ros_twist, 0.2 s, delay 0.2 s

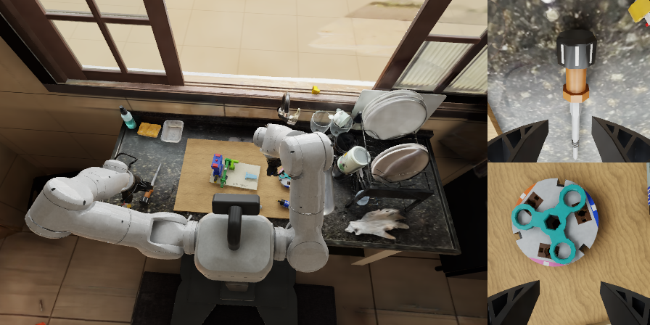R 380 -153 123, 3 -25 -97, -92 38 -12, 47. L 263 419 105, 27 -5 -96, 15 99 -1, 44. Camera -178 -25 1209, 47 2 -88, 6 -100 1

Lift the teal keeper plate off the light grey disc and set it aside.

right_twist: {linear: {x: 0.002, y: -0.008, z: 0.002}, angular: {x: 0.00, y: 0.06, z: 0.14}}
right_gripper: {position: 0.048}
left_twist: {linear: {x: -0.018, y: 0.012, z: -0.035}, angular: {x: 0.01, y: 0.03, z: -0.01}}
left_gripper: {position: 0.044}
